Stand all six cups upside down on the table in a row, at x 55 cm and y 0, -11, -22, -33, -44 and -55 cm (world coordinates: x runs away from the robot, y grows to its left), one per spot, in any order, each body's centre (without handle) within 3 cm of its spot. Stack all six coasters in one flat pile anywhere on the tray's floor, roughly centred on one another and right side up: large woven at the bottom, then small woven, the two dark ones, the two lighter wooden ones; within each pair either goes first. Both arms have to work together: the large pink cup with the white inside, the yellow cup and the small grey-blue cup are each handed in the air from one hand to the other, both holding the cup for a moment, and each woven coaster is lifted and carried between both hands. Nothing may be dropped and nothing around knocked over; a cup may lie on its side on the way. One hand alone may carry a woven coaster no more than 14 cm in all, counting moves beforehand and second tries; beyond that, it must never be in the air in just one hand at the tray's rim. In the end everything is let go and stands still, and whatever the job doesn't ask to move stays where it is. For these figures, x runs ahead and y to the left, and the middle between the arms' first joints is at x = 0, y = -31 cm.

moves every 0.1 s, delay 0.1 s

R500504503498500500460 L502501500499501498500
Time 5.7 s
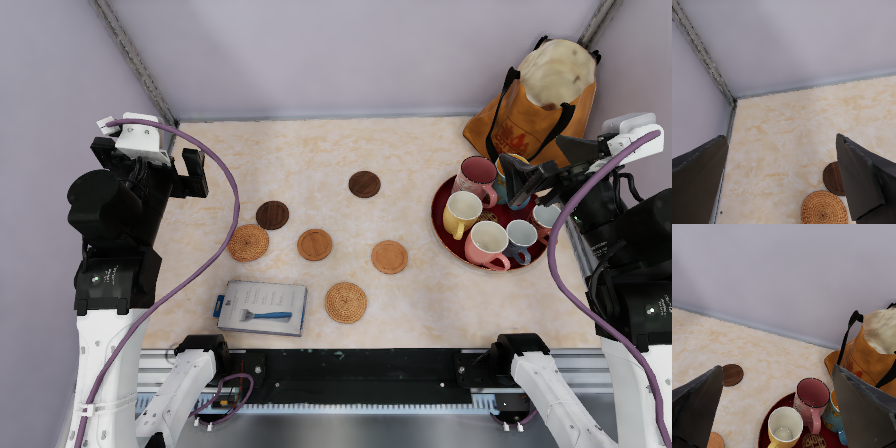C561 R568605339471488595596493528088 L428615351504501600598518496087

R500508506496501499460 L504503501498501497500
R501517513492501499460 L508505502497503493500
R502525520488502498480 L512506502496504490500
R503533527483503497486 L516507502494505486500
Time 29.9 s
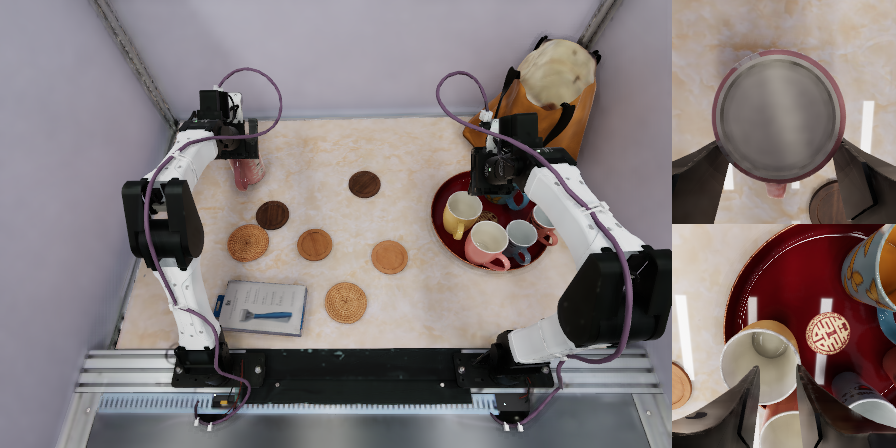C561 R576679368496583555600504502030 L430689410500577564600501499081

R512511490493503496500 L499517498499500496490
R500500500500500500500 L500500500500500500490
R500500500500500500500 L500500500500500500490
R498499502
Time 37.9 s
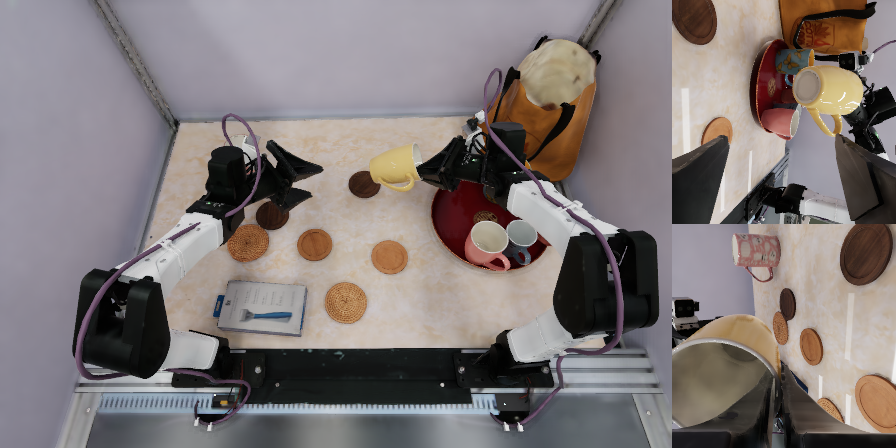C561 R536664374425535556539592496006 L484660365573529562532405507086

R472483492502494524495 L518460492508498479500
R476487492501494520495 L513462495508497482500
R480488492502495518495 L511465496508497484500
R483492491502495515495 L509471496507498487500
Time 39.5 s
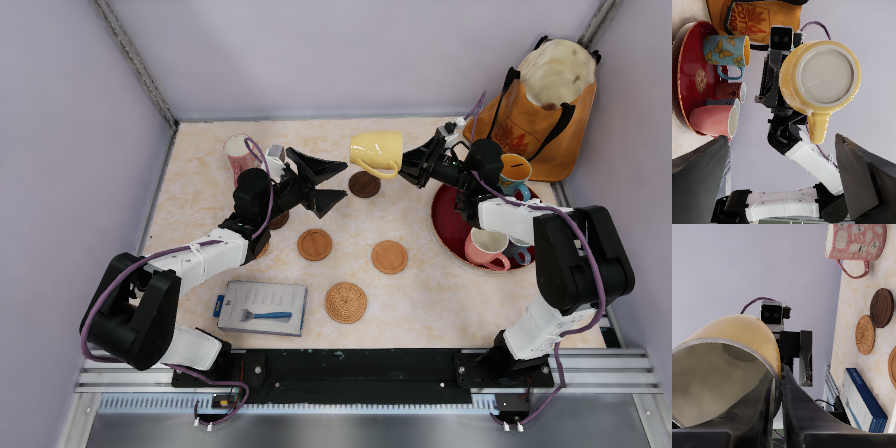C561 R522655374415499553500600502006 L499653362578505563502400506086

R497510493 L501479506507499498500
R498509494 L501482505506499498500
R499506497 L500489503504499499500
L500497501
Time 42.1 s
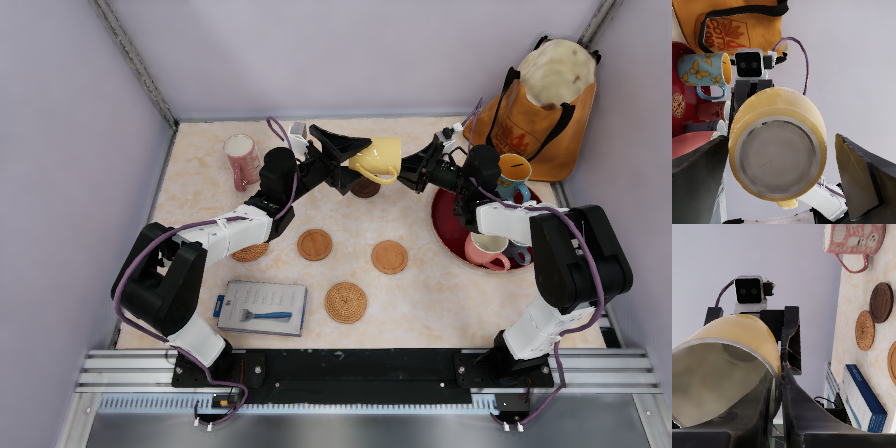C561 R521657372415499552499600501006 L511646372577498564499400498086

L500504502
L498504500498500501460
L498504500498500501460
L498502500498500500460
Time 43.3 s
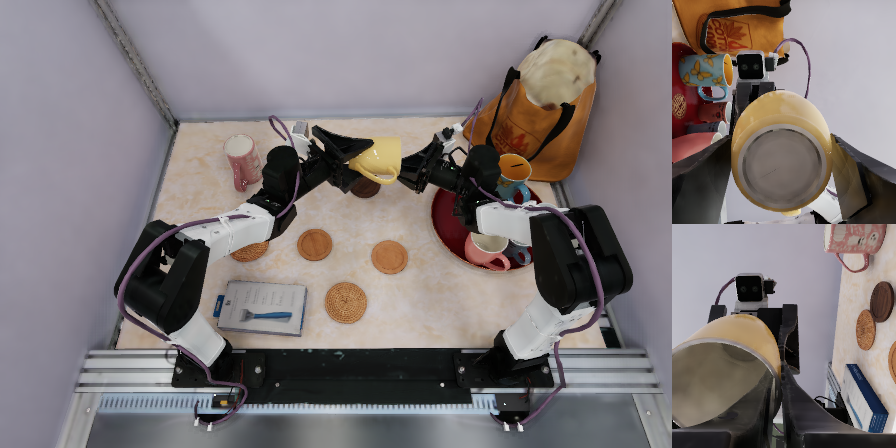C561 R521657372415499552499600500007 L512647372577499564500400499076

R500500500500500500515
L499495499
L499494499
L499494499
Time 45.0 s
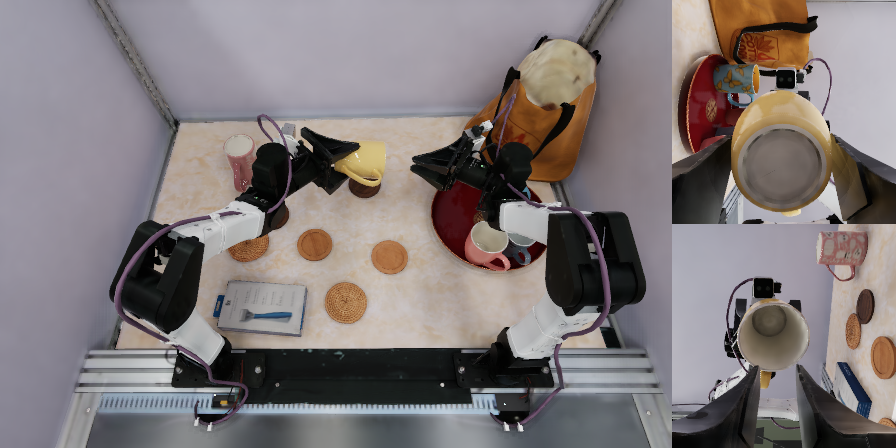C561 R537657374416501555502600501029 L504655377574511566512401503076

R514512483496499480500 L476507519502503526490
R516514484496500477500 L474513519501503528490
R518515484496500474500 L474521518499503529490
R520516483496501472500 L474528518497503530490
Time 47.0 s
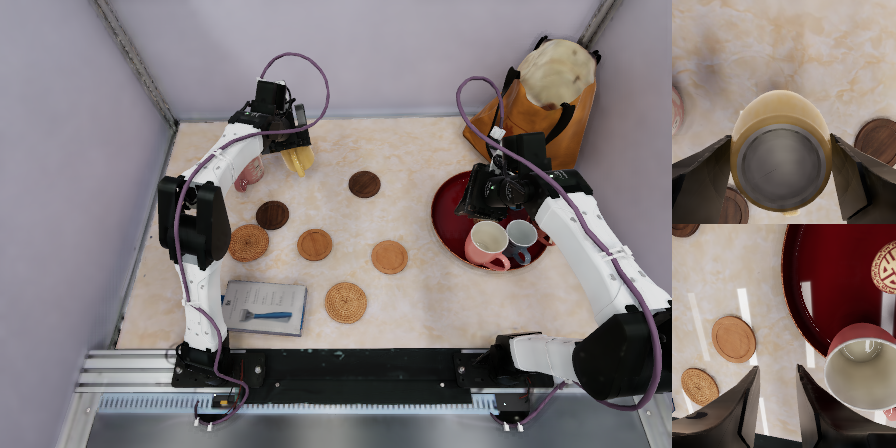C561 R564673351481583552595528489029 L465684412512573567598481503076

R522506485497502478500 L479529504496499516490
R520510486497502480500 L483529503496500512490
R516517487496502485500 L488522502498500508490
R513522487496502488500 L490518500498500506490
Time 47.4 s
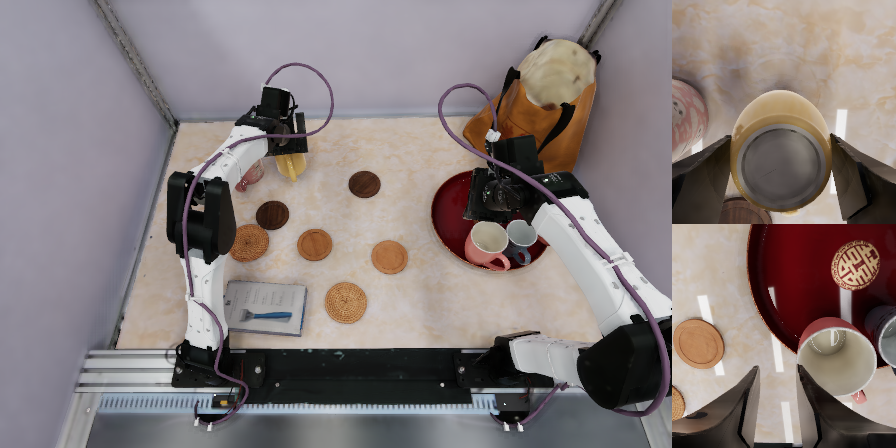C561 R568674349497585553599511488029 L461691414503575566600493504076

R511522489496501491500 L491519497496500505490
R507513494498500494500 L491517496496500505490
R505509497500500495500 L492518496495499504490
R503508498501500496500 L492521495495499504490
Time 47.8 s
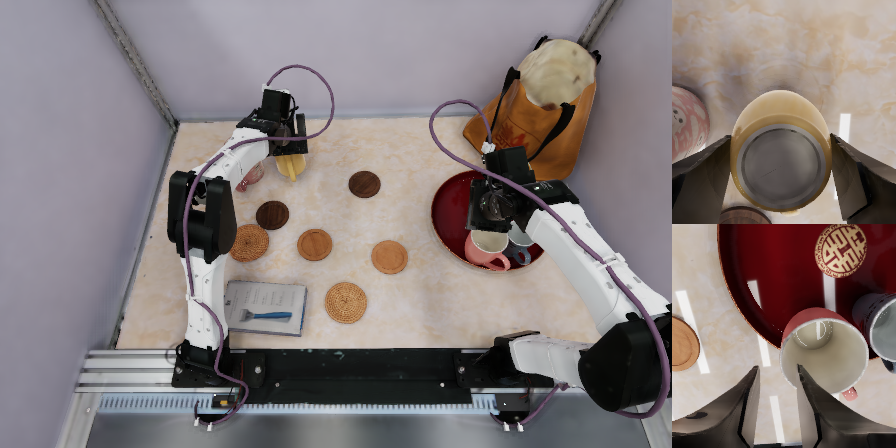C561 R571679346504587550599504486029 L461692415502574568600494503076

R503509497500500497500 L492521494495499504490
R502506497 L492522494495499504490
R502503498 L492523494495499504490
R502502498 L492519495495499504490
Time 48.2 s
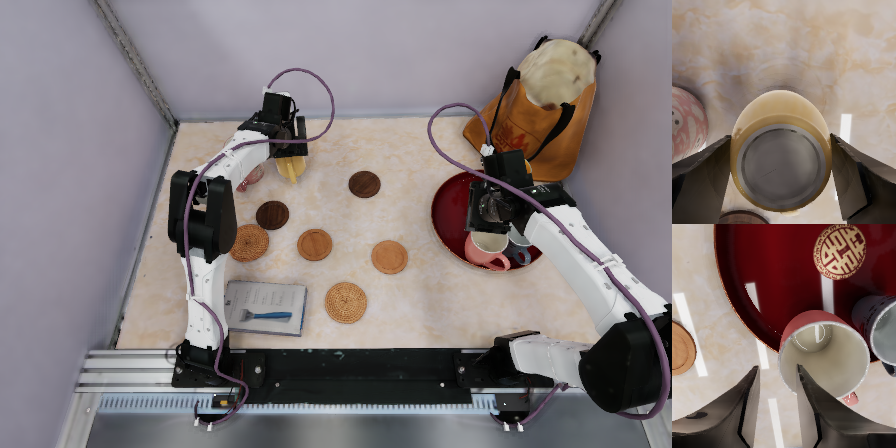C561 R571681346504586550599503486029 L461694415502574568600495503076

R502503497 L493519495495500504490
R502503496 L493519494495500504490
R502503496 L493518494495500503490
R502502497 L492517493495499503490
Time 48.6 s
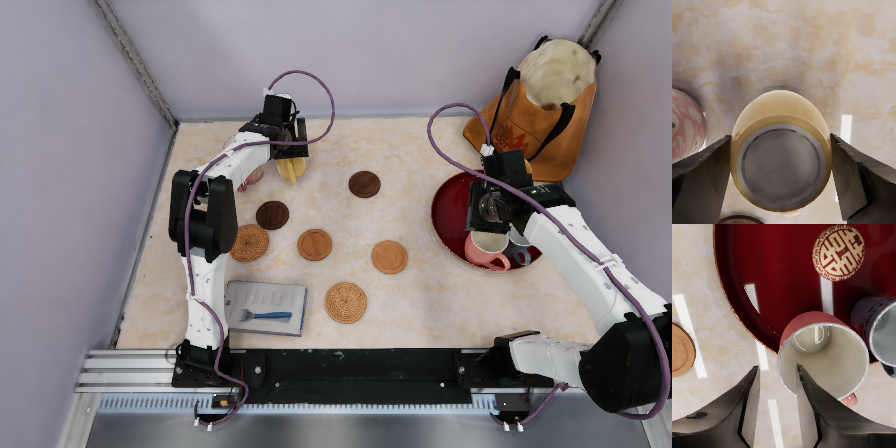C561 R571681347505586551599502486029 L461696416501573568600495503076

R501501498 L493515494495499503490
R501500498 L493514494495500503490
R500500498 L493513494495500503490
L493513494495499503490
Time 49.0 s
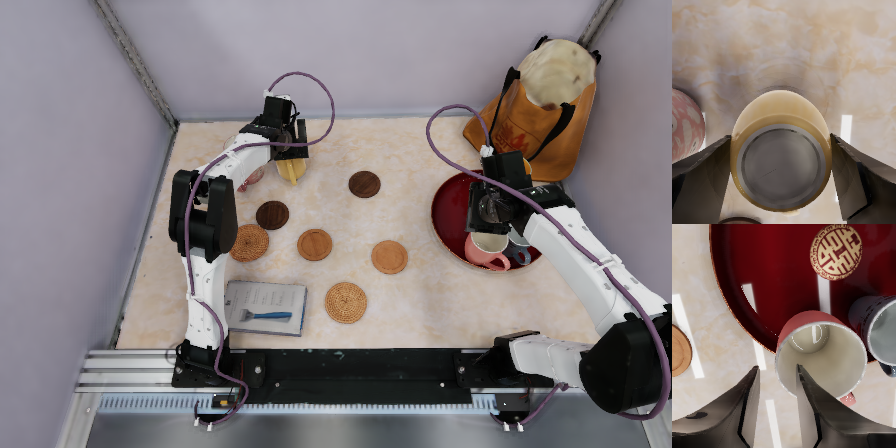C561 R571681346506586551599501486029 L461696416501573568600495503076

R500501498 L493513494495499503490
R500501498 L494511494495500503490
R500501498 L495508494496500503490
R500501498 L496508494496500502490
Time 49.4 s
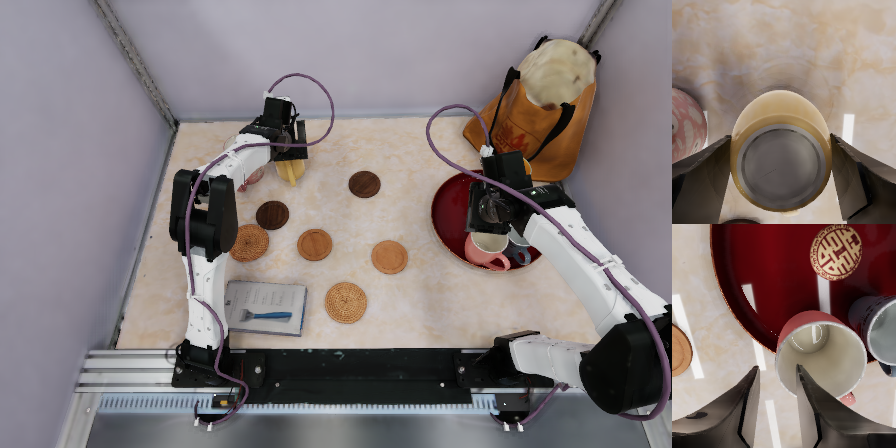C561 R571681346506586551599501486029 L460698416501574567600496503076

L496508494496500502490
L497507494496499501490
L497507494496499501490
L497507494496499501490
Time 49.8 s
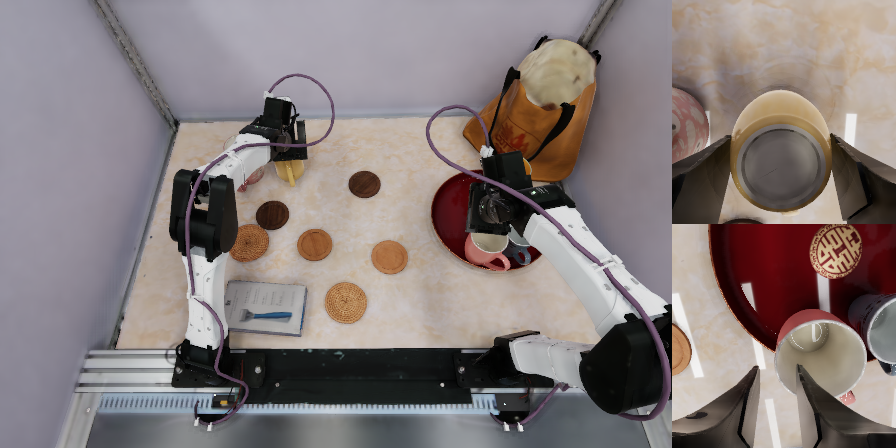C561 R571681346506586550599501486029 L460698416500574567600497503076

L498507494496499501490
L498507495496500501490
L498507495497500501490
L499506496
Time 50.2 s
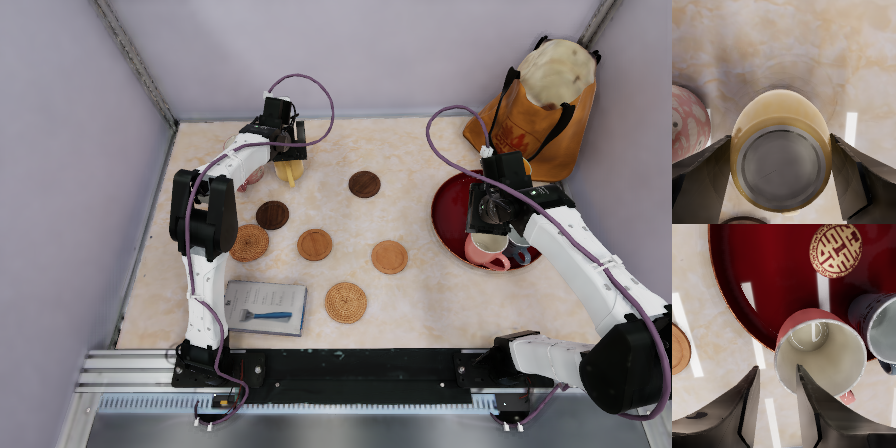C561 R571682346506586550599501486029 L459698415500575567600497504076

L499506496
L499506496
R500505501 L499506496498500501514
R500509501 L499506496498500501512
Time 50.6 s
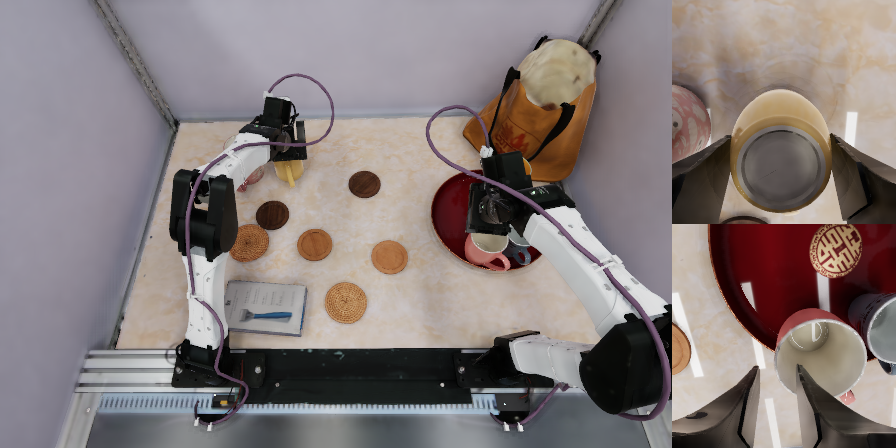C561 R571682346506586550599501486029 L459698415500575566600497504076

R499518501 L499506497498500500511
R498522505 L502499502
R497522508503500501500 L504485504505501498500
R497519511504500501500 L505477503507501498500
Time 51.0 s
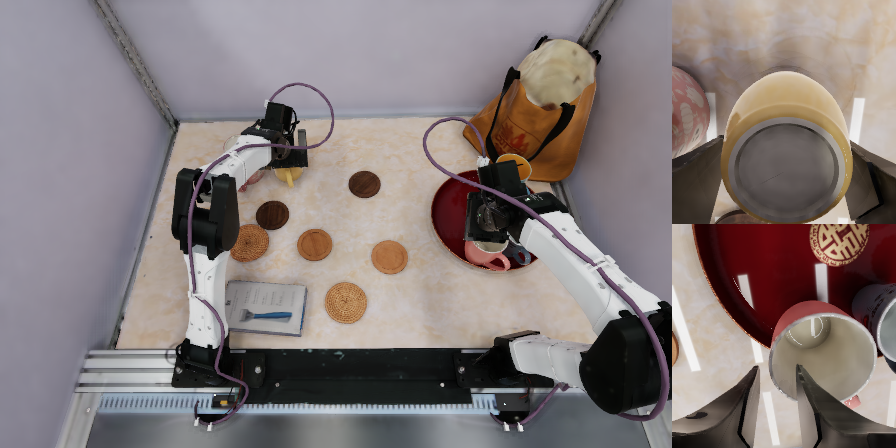C561 R572688343507588546599499487029 L458704411497580560600500504086

R496513513505500501500 L505468496507501498500
R497511513504500501500 L506457490507501498500
R497506511503500501500 L507444491509501497500
R498502510503501501500 L509435495511501496500
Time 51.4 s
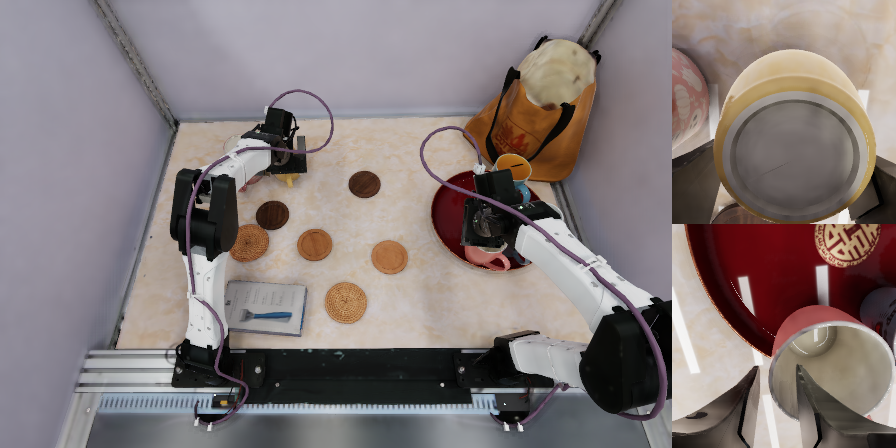C561 R571693343506588548599500487029 L457705407496582557600502505086

R498499509 L509438498511500496500
R498499508 L510452498509500497500
R499499507 L510461498507501497500
R499499507 L511464498507501497500
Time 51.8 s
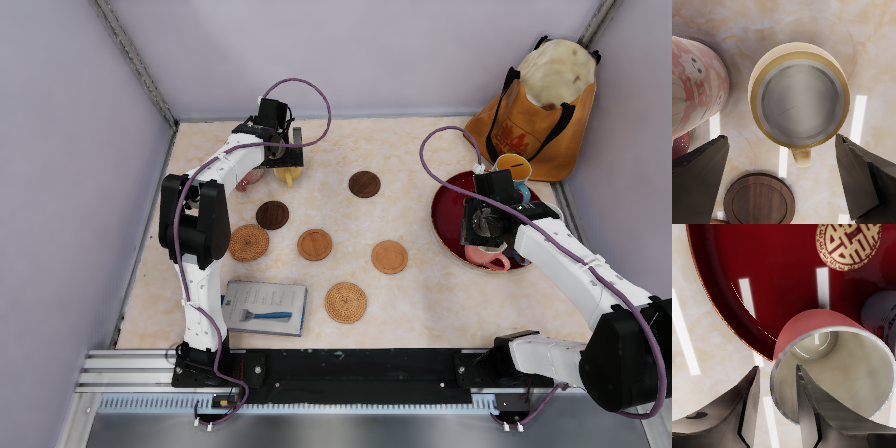C561 R571693344506587548599500487029 L456696405496580559600502505086

R499499507 L511461500508501496500
R499499507 L511458501509501496500
R499499507 L512457502510501496500
R499499507502500500471 L512457503510501496500
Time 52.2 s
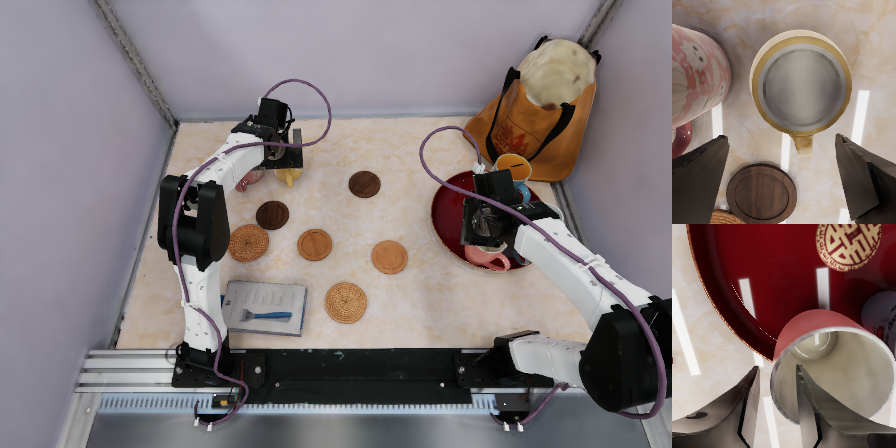C561 R571693344506587549599500487029 L456694403495582558600503505086

R499500506501500500471 L512458502510501495500
R499500505501500500482 L512460503510500495500
R499499502500500501495 L512462504510500495500
R499499501500500501495 L512464505509500496500
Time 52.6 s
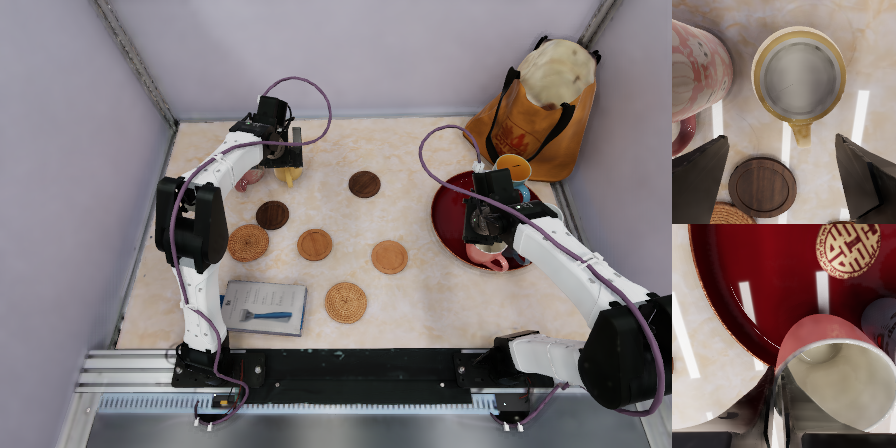C561 R571693345507587550599500487006 L456692402495581558600503504086

R499499501500500501495 L512466506509500496500
L512467506509500495500
L511467508510500495500
L507472508508500496500
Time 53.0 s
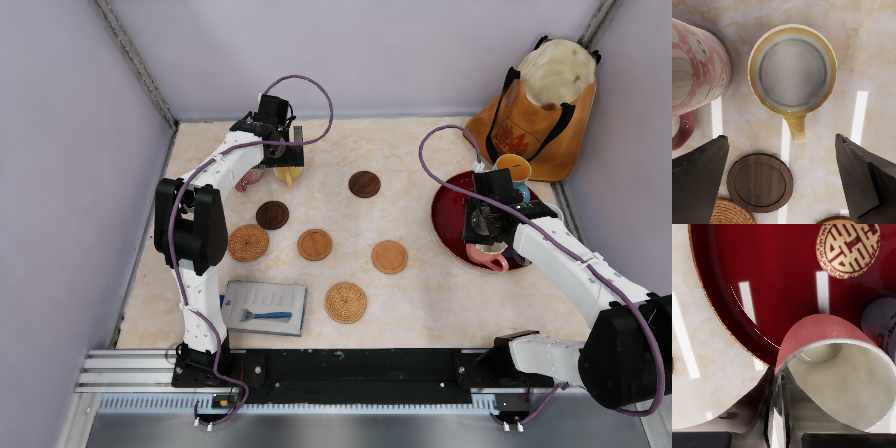C561 R571693345507587550599500487006 L457689402496580559600502504086

L504482508506500497500
L503493508503500498500
L502503504
L501505502
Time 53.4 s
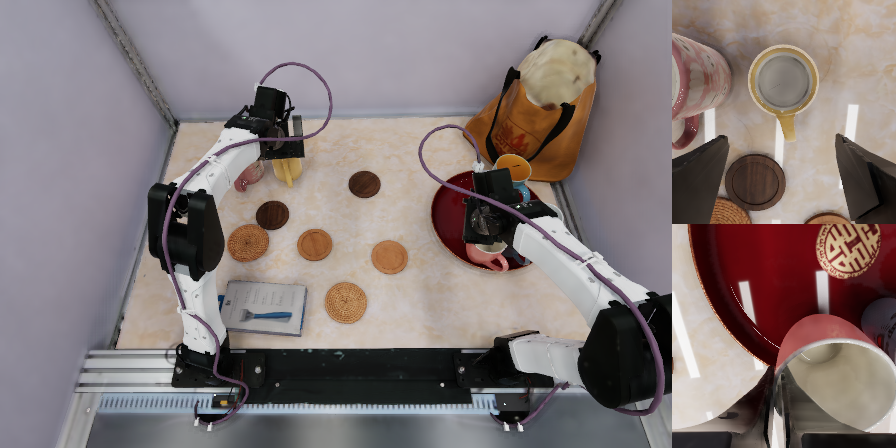C561 R571693345507587549599500487006 L458682403498576565600499505086

L501506501
L501506501
L501506501
L500506501
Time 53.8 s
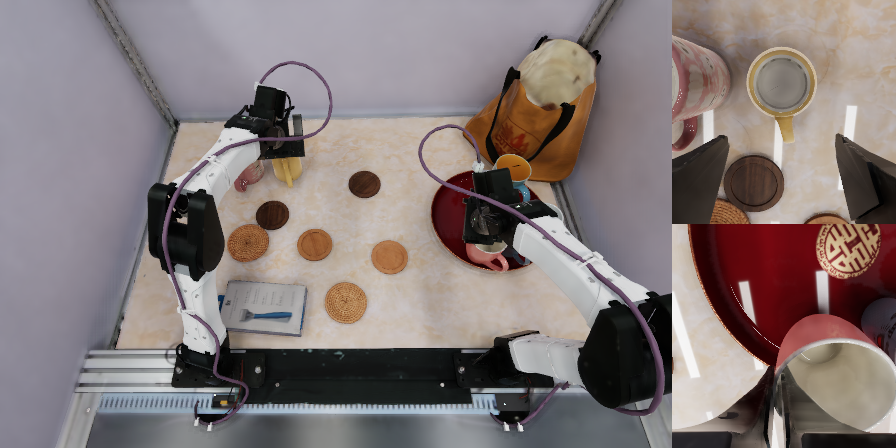C561 R571693345507587549599500487006 L459682404498576565600498505086

L500506500
L500507500
L499507500
L499507500
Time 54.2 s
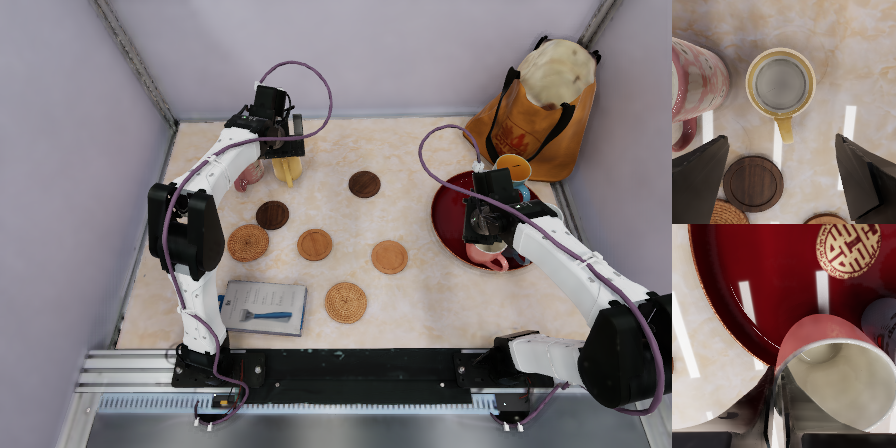C561 R571693345507587549599500487006 L459682404499576565600498505086

L499504500
hold
hold
hold
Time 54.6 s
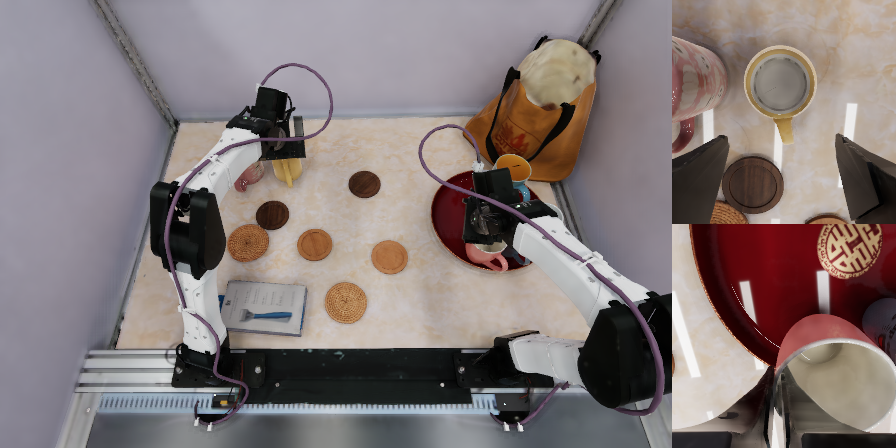C561 R571693345506587549599500487006 L459683404499577564600498505086

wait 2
R499494502
R497488503
R495476504
R496464504
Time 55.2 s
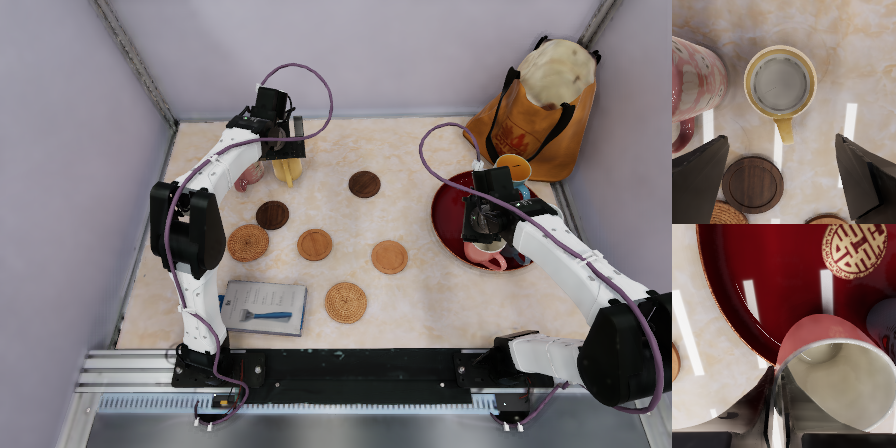C561 R570692346505587549599502487006 L459683404499577564600498505086

R495457502 L502498497501500498500
R497457499 L504496495501500496500
R497467497497501500495 L509493491501500492500
R497477496496501503495 L512491485501500488500
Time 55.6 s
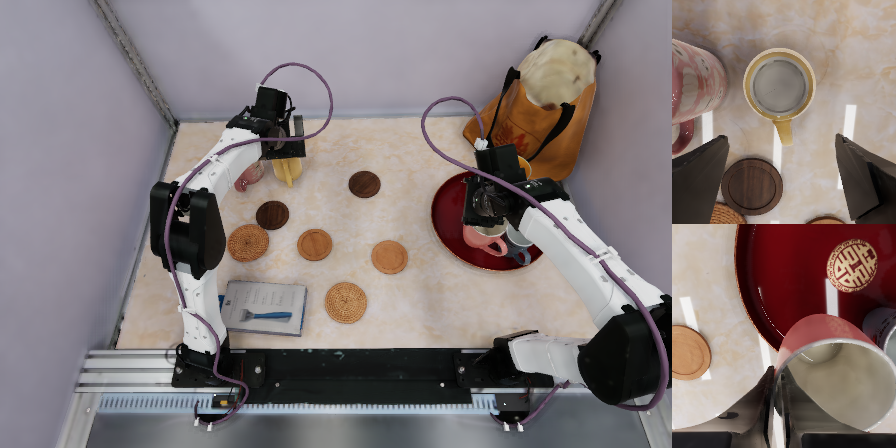C561 R567678350502585553599505487006 L459683404499576565600497505086

R493485497495501508495 L516485478501500483500
R489488499495501513495 L520475474503500478500
R484485505496501518495 L525467473505499474500
R481482509497502522495 L529465472505499471500
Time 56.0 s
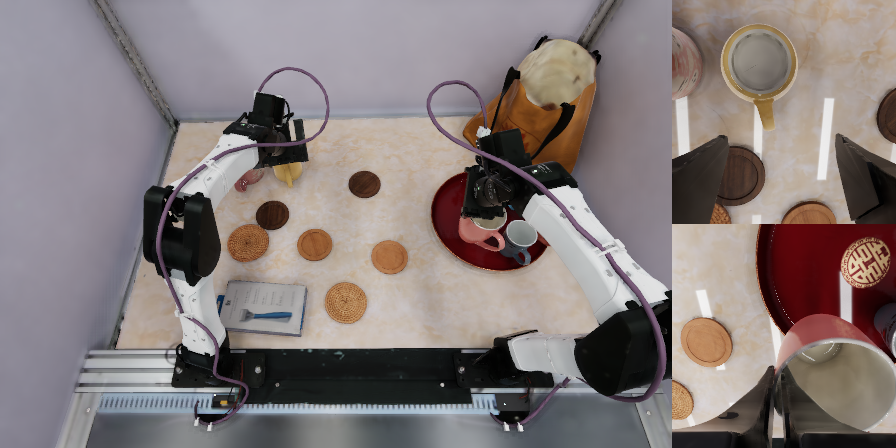C561 R564673351495587550598513487006 L463683399510577564599484505086

R477479511498501525495 L531468471504499469500
R474477511498501527495 L532471471503500469500
R472476511498500529495 L533472470503500469500
R471474512499500530495 L533471470503500468500
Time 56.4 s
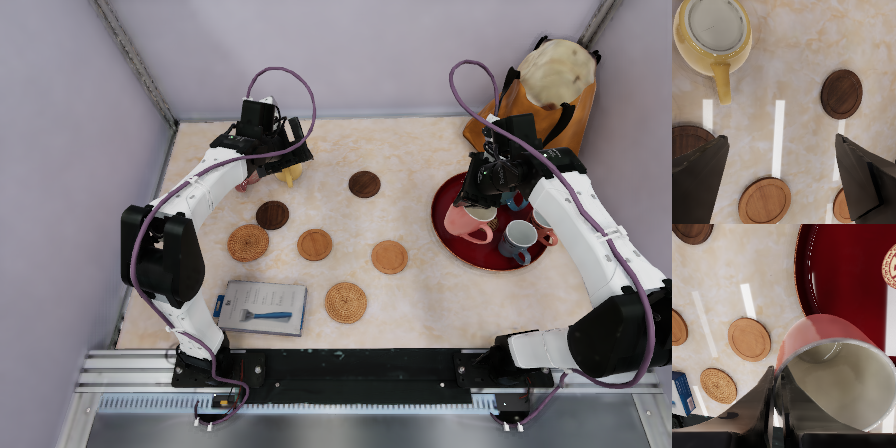C561 R559668355478585548592534483006 L470675391528570566591458506086

R470473512499500531495 L534469470504501468500
R469471514500500531495 L534468470504501468500
R468468517501500532495 L534467471505501468500
R467465518503500533495 L534467471504501468500
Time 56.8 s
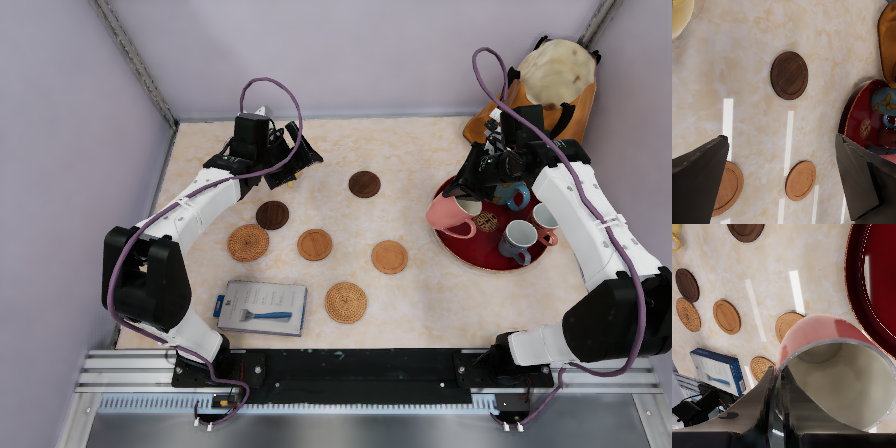C561 R552664358458578546580556478006 L478670383544558568576435506086

R467463519503500533495 L533467471504501467500
R467462518503500534495 L532465471504501467500
R468463518503499534495 L531465471505500467500
R469464517502499534495 L530464471505500467500
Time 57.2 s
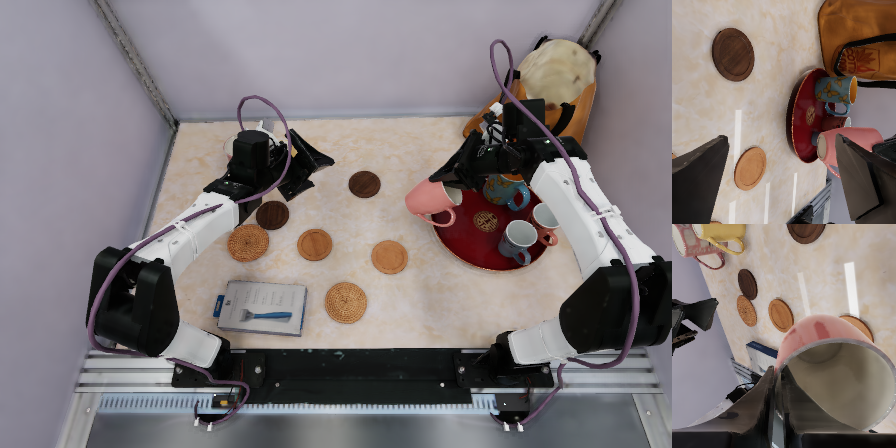C561 R544657364440564548561575475006 L487664374558543569555416506086

R470466515502499534495 L529464472505500468500
R470469512500498534495 L527463473505500469500
R471470511500498533495 L523465475505500471500
R473469510501497531495 L518467478505499473500
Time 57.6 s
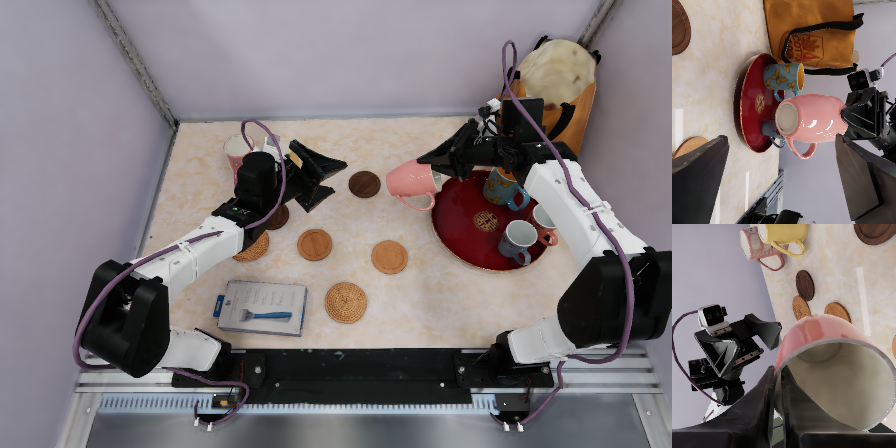C561 R538650371427546551537589473006 L496658366568525569530405504086

R478473505503496523495 L509474486504498480500
R479474502503495521495 L506476489504497483500
R481475500504496519495 L506478491504497485500
R485481498503496516495 L504484491503497488500
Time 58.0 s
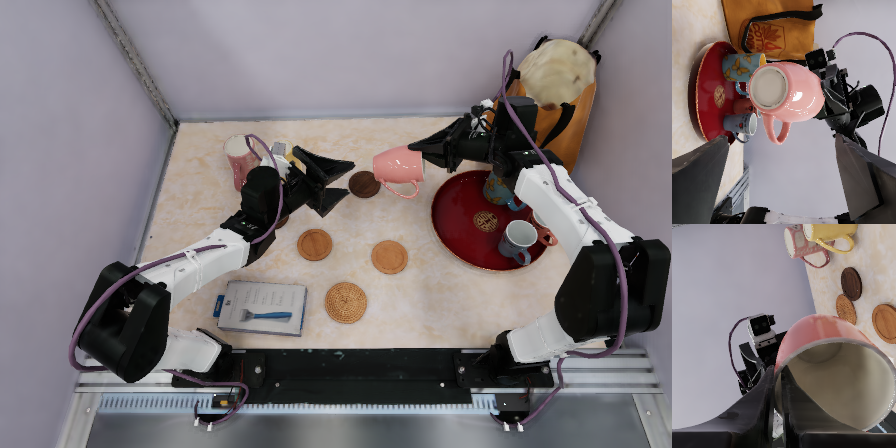C561 R533645375420530553517595472006 L501652362571510570512401503086

R487485496503496513495 L505488494502498490500
R489487496503496510495 L504491499502498493500
R490488495503496509495 L505494501501498494500
R490490495503496508495 L507499502500498496500
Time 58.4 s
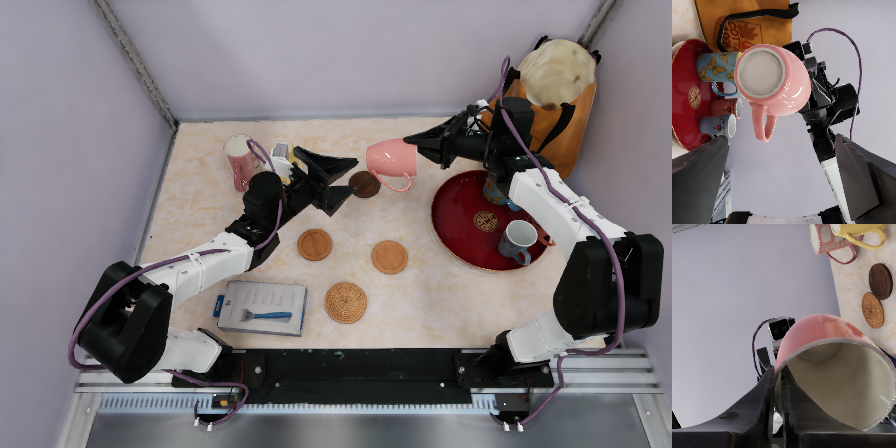C561 R531642376418521553506596472006 L504648360571502570503400500086

R492493494502496506495 L505501503500499497500
R493494494502496506495 L505500504
R493494494502497506495 L505497506501499498500
R493495494503497505495 L505495506502499498500
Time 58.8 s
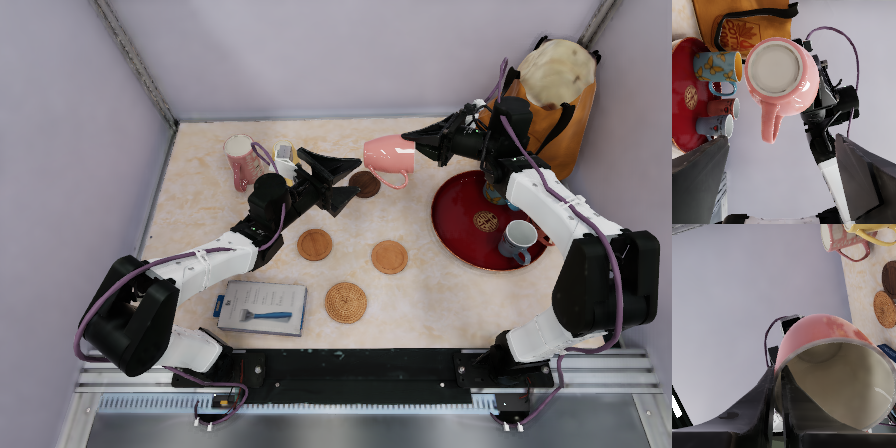C561 R530640377417517553502596472006 L505649361571502570502400502086

R493496493503497504495 L504493504502499498500
R494496493503496503495 L502492502502499498500
R495497493503497502495 L501492501502499498500
R496498493502497502495 L501492501502499498500
